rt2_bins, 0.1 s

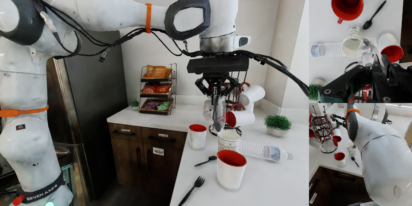R 561 -336 301, 30 10 -95, -37 93 -2, 11. Camera 130 -565 426, 56 79 -27, 81 -59 -5

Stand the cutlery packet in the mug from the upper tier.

0 131 134 128 127 129 126 255
